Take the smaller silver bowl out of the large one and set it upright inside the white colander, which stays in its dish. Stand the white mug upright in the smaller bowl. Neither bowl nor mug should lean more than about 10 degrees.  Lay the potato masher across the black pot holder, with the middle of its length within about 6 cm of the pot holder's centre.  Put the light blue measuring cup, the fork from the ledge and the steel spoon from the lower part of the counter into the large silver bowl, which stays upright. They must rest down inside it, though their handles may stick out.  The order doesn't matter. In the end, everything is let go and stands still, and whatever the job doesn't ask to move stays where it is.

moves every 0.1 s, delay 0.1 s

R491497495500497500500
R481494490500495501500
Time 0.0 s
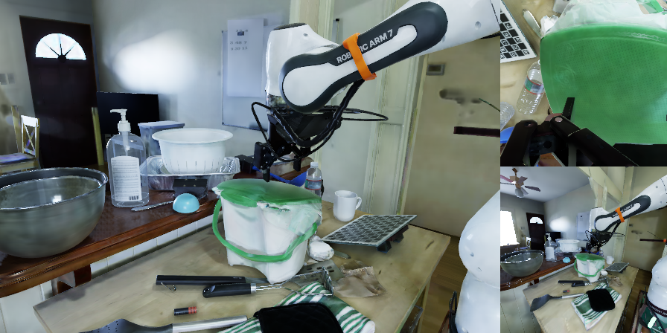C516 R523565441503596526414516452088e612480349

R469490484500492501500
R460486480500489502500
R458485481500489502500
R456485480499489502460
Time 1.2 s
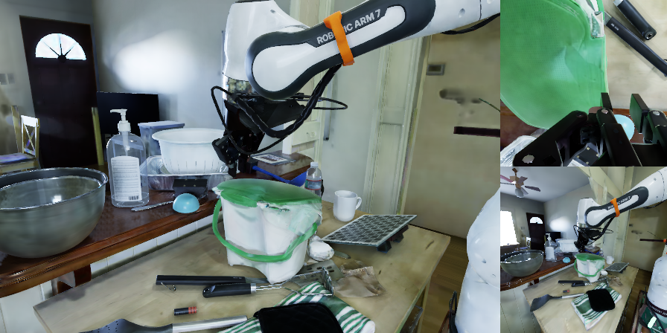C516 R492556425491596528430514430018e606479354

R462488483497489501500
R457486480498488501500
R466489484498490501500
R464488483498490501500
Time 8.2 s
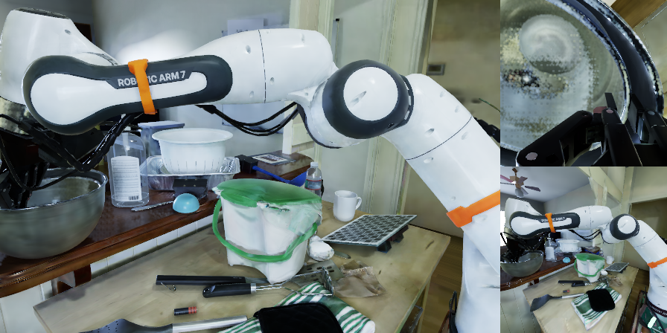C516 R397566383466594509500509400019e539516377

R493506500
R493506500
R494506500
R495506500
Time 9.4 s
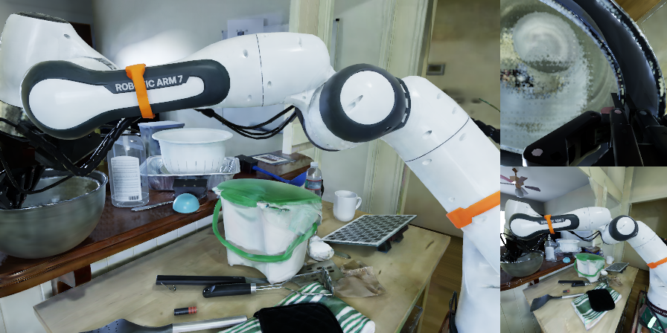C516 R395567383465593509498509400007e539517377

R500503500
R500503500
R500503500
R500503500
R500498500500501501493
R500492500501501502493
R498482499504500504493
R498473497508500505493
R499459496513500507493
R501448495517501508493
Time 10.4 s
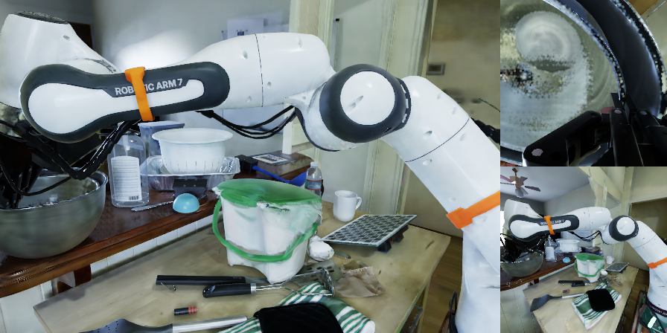C516 R393565383461591513498513401007e539516376

R511437499518502507493
R520431504519502507493
R533432512516502505493
R543435520514503503493
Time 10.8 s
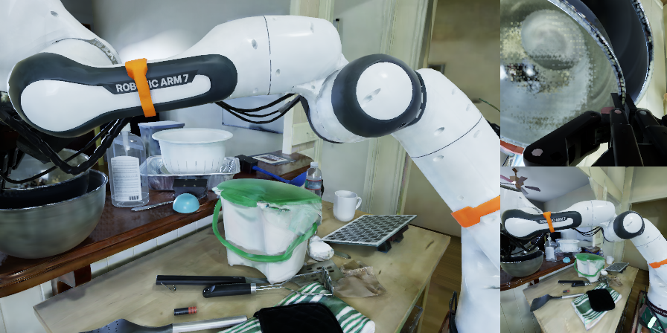C516 R393550382454585528495529404007e542511372

R546446522511503501493
R546456522509502500493
R537471516506501500493
R528482510504501499493
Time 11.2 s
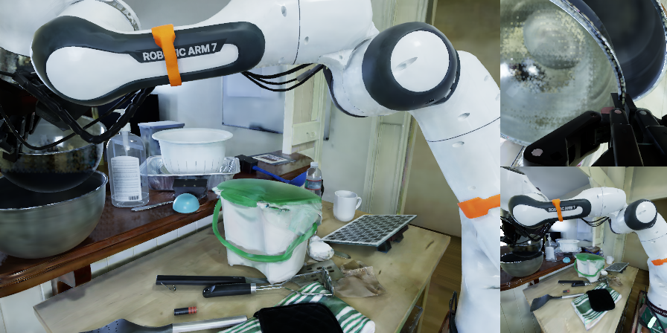C516 R401537387454581535492536407007e550502371

R520489505
R514491502
R512491501
R511488501
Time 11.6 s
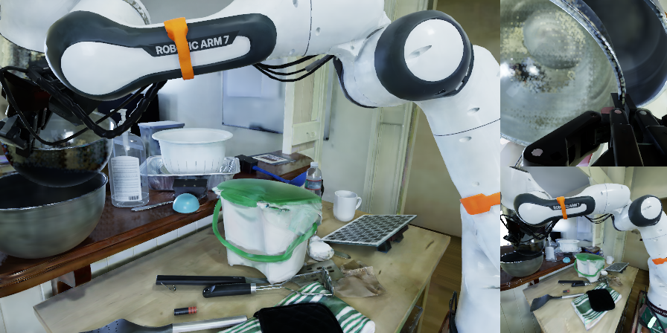C516 R404538388455582536492537407007e553499371

R510488501
R508490501
R505495500
R501499500
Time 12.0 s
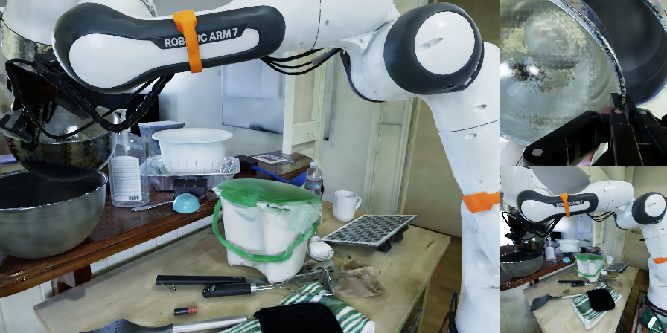C516 R407534388454581538492538408007e555497371

R498502499
R497503499
R496502499
R496501499
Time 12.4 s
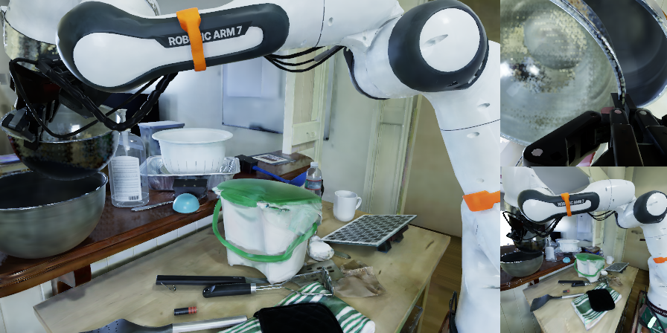C516 R407534388455581538492539408007e556496371

R496500500
R496500500
R496500500
R496500500
R497500500
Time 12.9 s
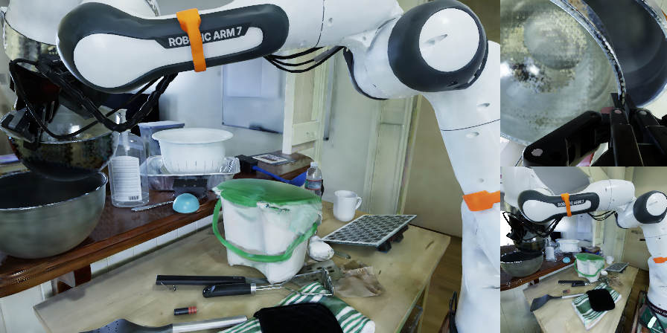C516 R407535388455581538492538408007e556496371

R497499500
R497498500
R498498500
hold
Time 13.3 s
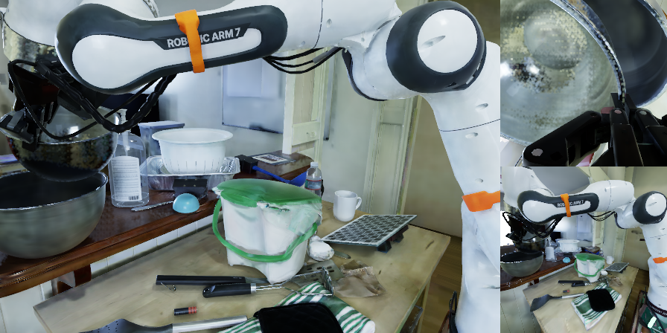C516 R406535388454581537492538408007e556497371

hold
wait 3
R510495505
R518490510
R529483517
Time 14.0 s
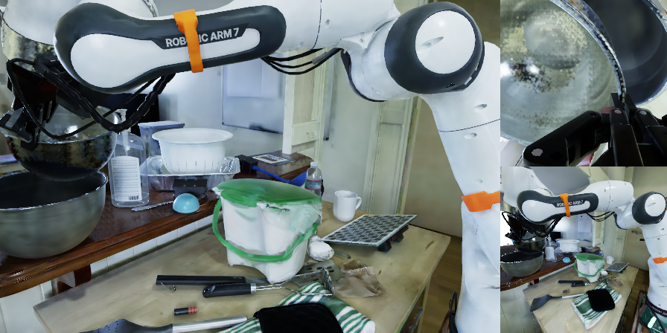C516 R406534389454581537492538408007e556496371

R540478521
R546478520500499497493
R551479520499499497493
R553481519499498497493
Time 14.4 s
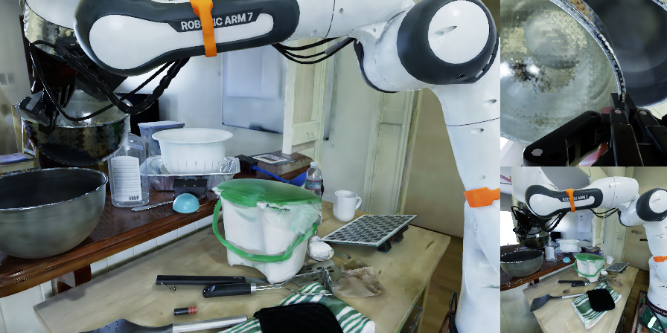C516 R413526396454580539490539408007e562492372

R554483520499498496493
R545490515499498497493
R544491517499498497493
R544492519498498497493
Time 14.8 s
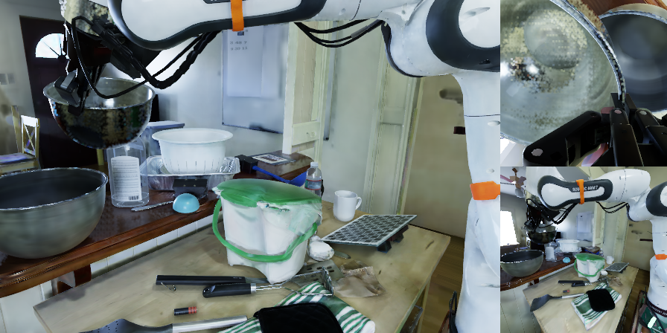C516 R423520402456581539491539408007e571487371

R547489523498498497493
R540491520
R540491523
R540492525
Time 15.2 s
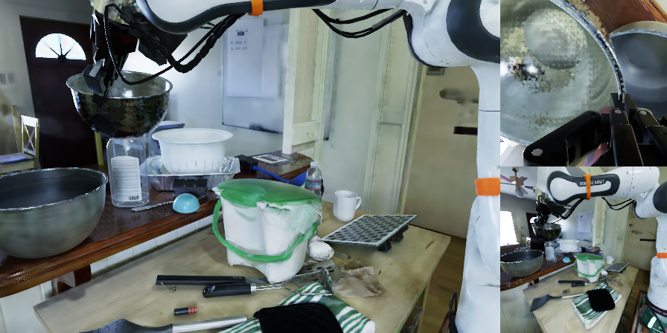C516 R432515409457582538491539408007e578484370

R542492530498498498493
R535494525
R533494528498498499493
R532496530497498499493
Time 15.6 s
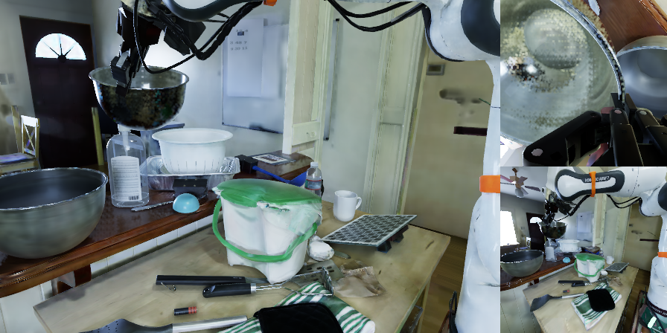C516 R439512418458582538492538408007e582482370

R532496535497498499493
R528497529497498499493
R526498531497497499493
R524500532497497499493
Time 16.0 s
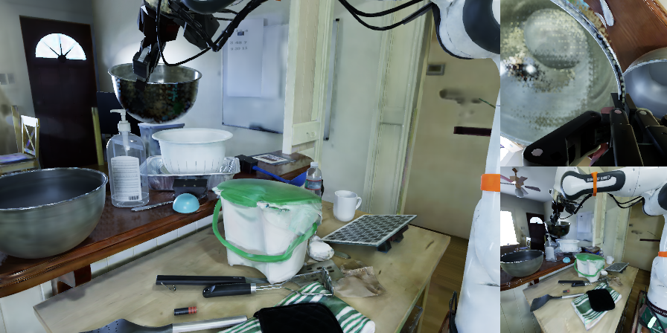C516 R445510428459583537493537408007e585482371

R524500537497497500493
R520500530497497500493
R518500533497497500493
R515500534496496501493
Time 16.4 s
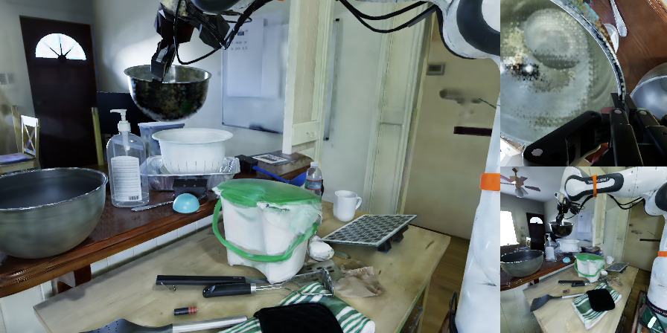C516 R450510439460584535495536407007e586482372

R513501540496496501493
R509500533496497501493
R506503536496497501493
R503505537496496501493
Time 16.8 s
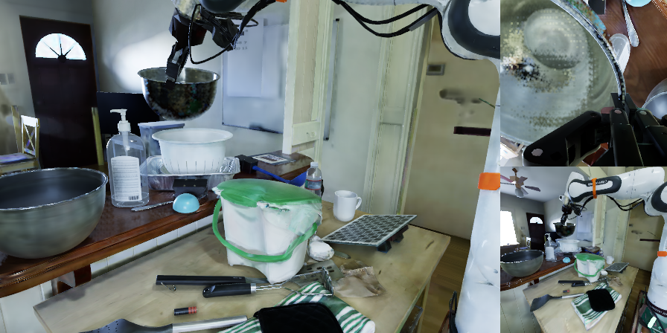C516 R455511450460585534496535406007e585482375

R503508542495496501493
R502506534496496501493
R502509536495496501493
R501511536495496501493
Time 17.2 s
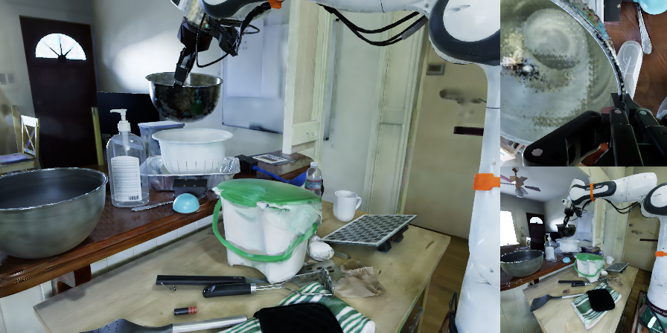C516 R456514461460586531498533406007e582484380

R501513539494496501493
R501510532495497501493
R500514532494496501493
R499518532494496501493
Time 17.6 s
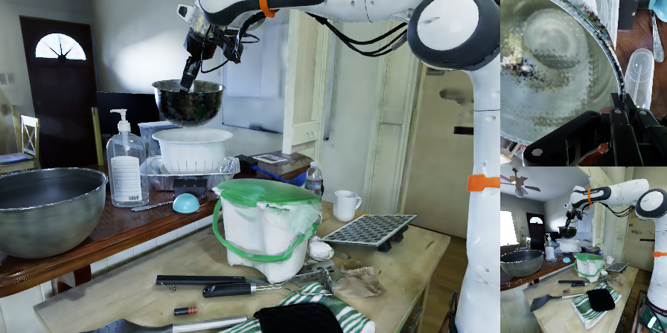C516 R457519472460587528500531405007e579487385

R500522534493496501493
R499518528494496501493
R499520527494496501493
R498519523494496502493
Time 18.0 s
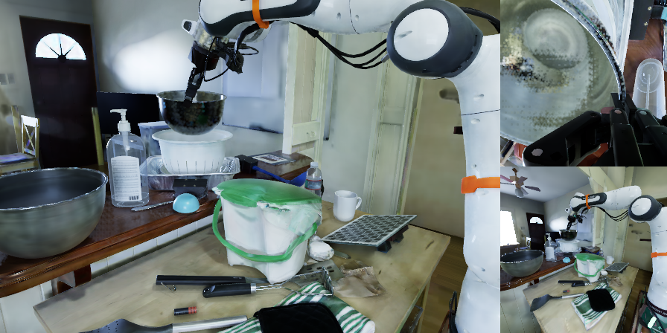C516 R458526481461589524502527404007e576490391

R498518520493496502493
R499516518494497502493
R499512514495497502493
R498509511495497502493
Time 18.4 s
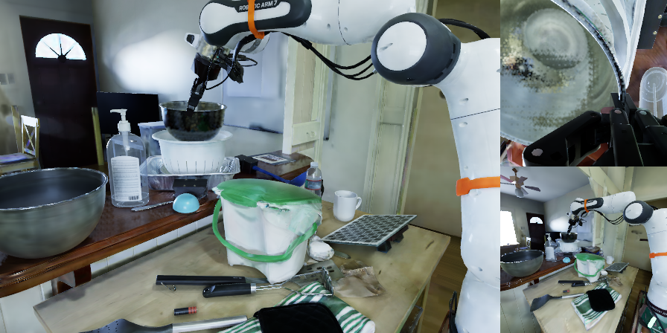C516 R458533488461590520504523403007e573493396

R498506507495497502493
R498504506496498502493
R498503505496498502493
R498503505496498502493
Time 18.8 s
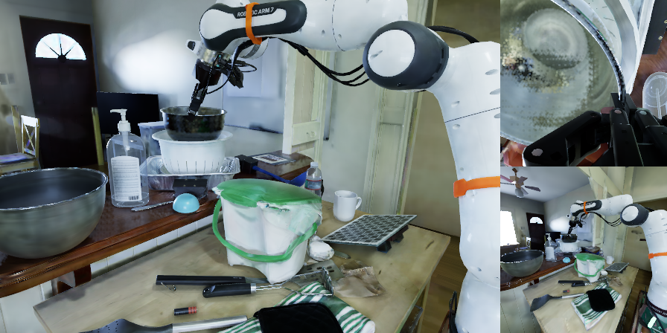C516 R458536490461591518505521402007e572496399

R499504505496498503493
R499504505496498503493
R499502503497498503493
R499499502497498503493
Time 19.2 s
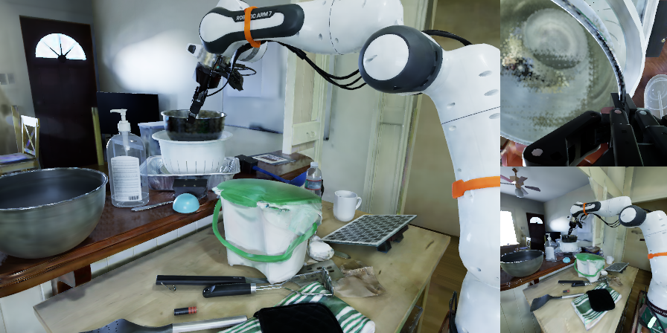C516 R458538492462591516505520402007e571497400

R498497499498498503493
R498496499498498503493
R499496498498498503493
R499496498498498503493
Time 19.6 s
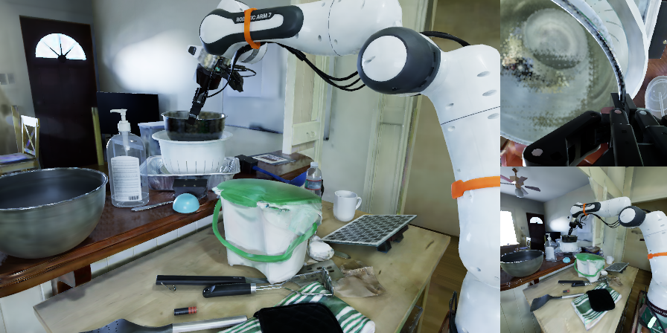C516 R458538492461591516505519402007e571497401

R500496499498498502493
R501497500
hold
hold
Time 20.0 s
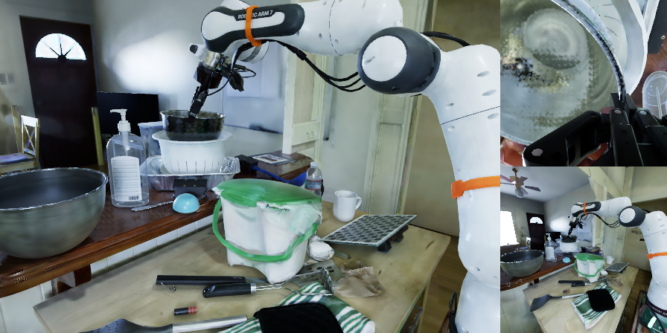C516 R458537492459590514506518402007e571497401

hold
hold
hold
hold
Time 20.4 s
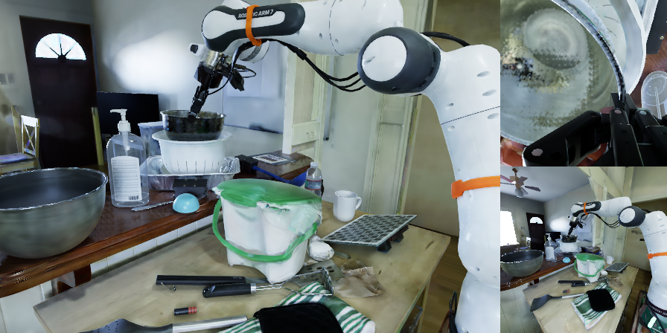C516 R458537492459590513507517402007e571498401

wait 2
R498509501500501499493
R497517501500501498493
R496525501500501497493
R496530501500501496493
R497530502501501497493
R499527503502501497493
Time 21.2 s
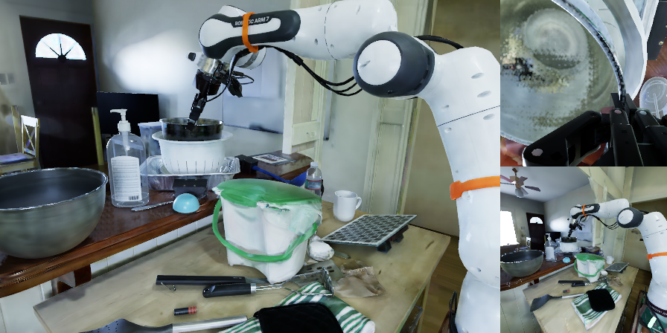C516 R457545491461592510508514401007e569499402

R500522503503501498493
R502519503503501499493
R503515502504501499493
R503512501504501499493
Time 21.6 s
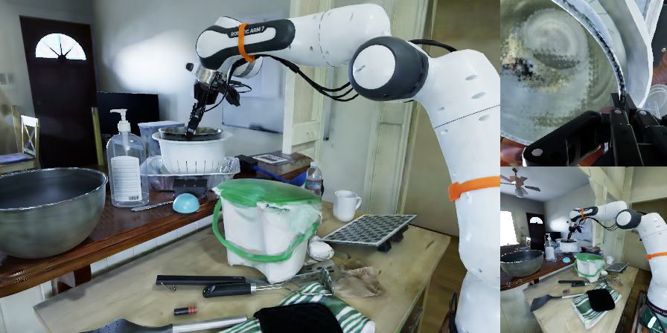C516 R456550492462592510508514401007e568501403

R504508501504501499493
R504505500504501499493
R504503500504501499514
R504502500504501499513
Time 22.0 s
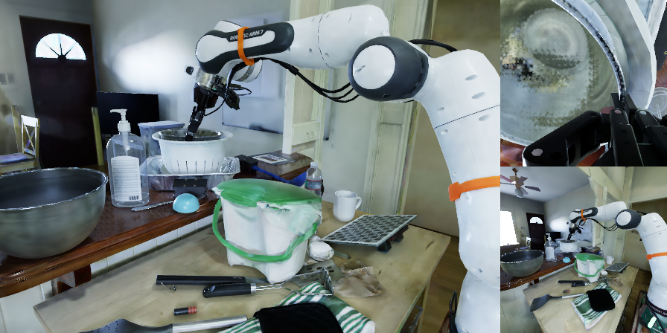C516 R455552492462592510507514401007e568500403

R505502500504501499513
R506503499503501498500
R507505497
R506507495
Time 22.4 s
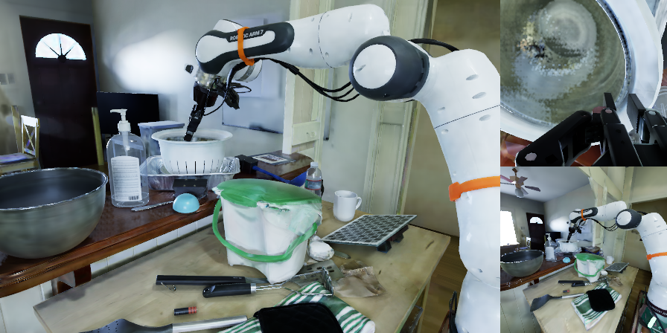C516 R455551493462591513507517402020e569500403

R505507496
R504506497
R502504498
R502504499
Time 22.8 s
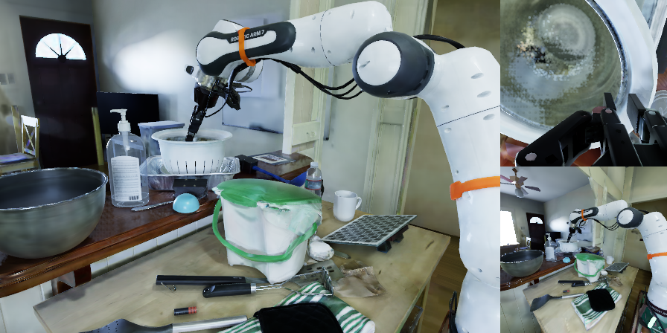C516 R456551492462592514507518402020e569499402

R500504499
R501499500
R502494499
R504486499
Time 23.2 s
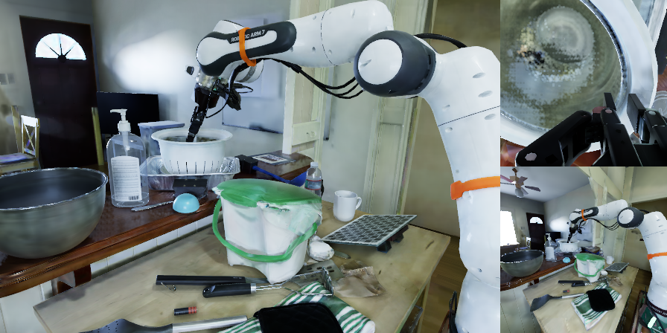C516 R457552492463592514506518402020e570498401

R506479498
R510469496
R513461496
R516460497499501500500
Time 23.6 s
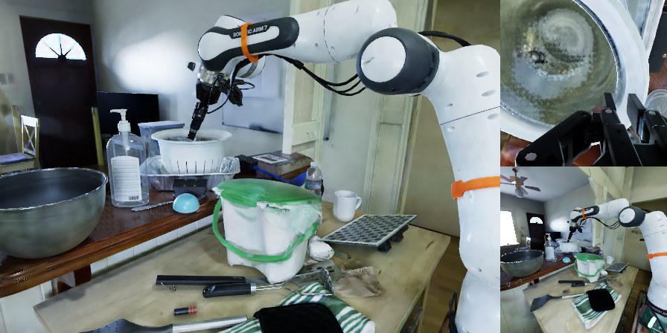C516 R459547491463592514506518402020e571497400

R516463499
R511474500
R506484501
R501491501
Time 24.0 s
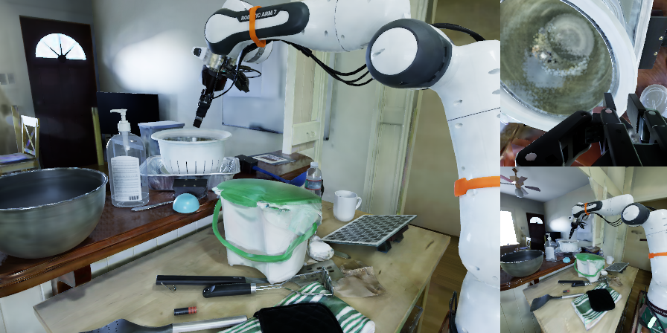C516 R463539490464592515505518402020e573494398

R499495501
R498495501
R498494502
R497494502
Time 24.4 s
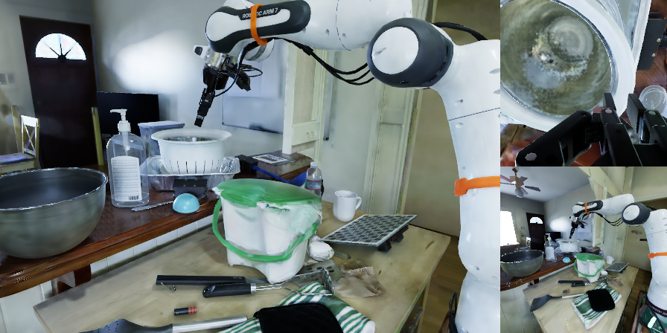C516 R464538490464592515505518402020e574494398

R496496502
R495499502
R495502501
R496502501
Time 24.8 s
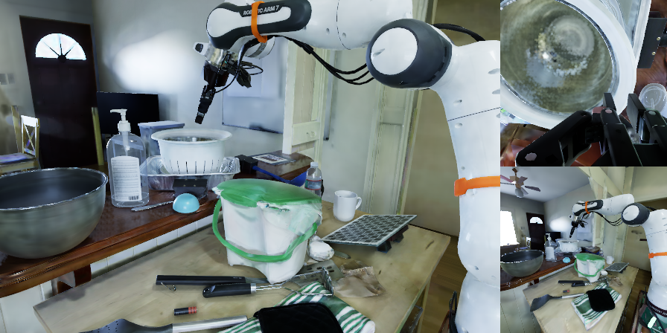C516 R464537491464592514505517402020e573495399

R497501500
hold
hold
R501499498
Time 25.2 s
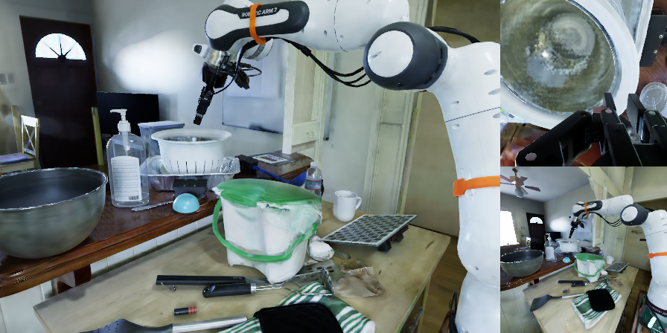C516 R463537491463592514505517402020e573495399

R501500498
R502500499
R502500499
R502500499
R502500499
R502500499
R502500499
R502500499
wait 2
R512503500500502501500
R523506502499505501500
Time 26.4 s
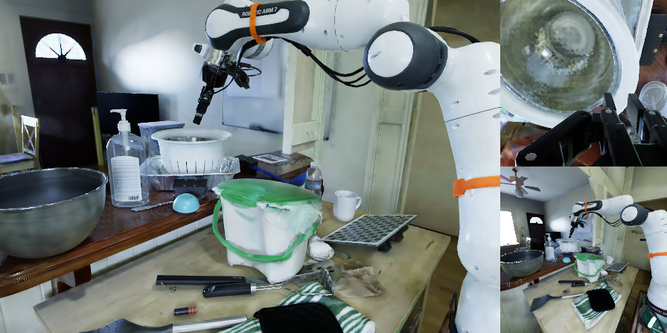C516 R463537491463592514505517402020e574495399

R537510504499508502500
R545512506500510502500
R548513505501511502500
R550514503501512502512
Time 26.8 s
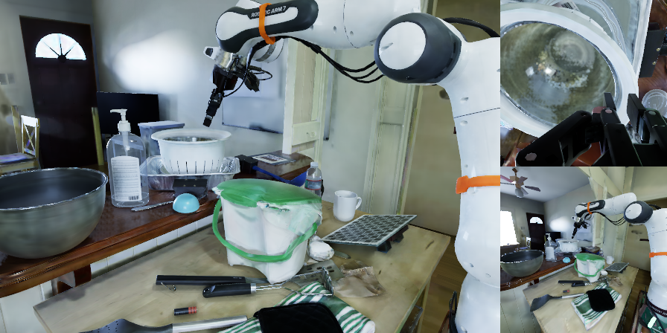C516 R474540494463592514498515401020e579491396

R550514501501512503512
R551515501500513503509
R540511500501510503500
R540511500501511503500
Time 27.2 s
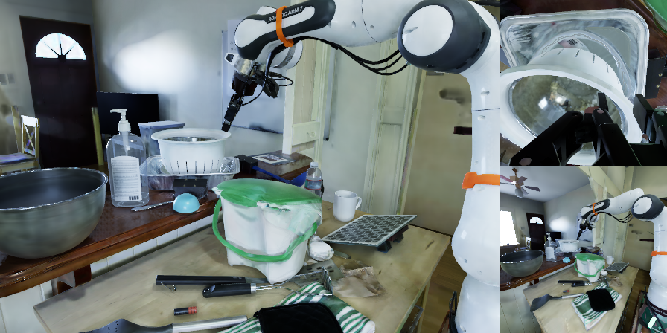C516 R488544495463591517488514402032e586486390

R540511501501511503500
R544513502501512503500
R536510502501510503500
R537510503501511503500
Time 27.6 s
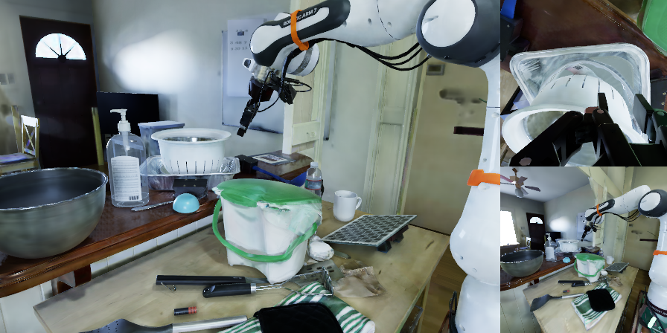C516 R499547496463591520480513403032e591483385

R539510503501511503500
R543512504501512503500
R535509504501511503500
R536509504501511503500
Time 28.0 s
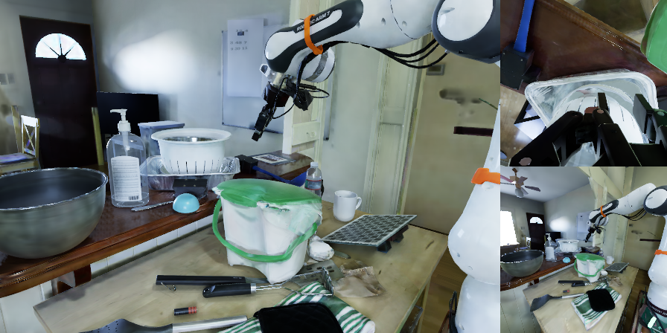C516 R511551498464591522471512405032e595481380

R537510504501512503500
R542511505501513503500
R534509504501511503500
R535509504501511503500
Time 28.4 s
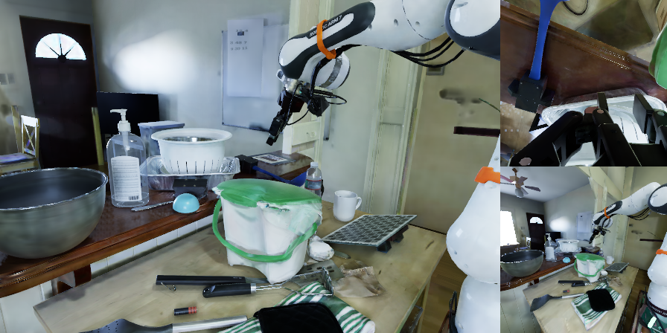C516 R523554499465590525462510408032e599480377

R536509505501511503500
R541511506501512503500
R533509506501511503500
R535510506501511503500
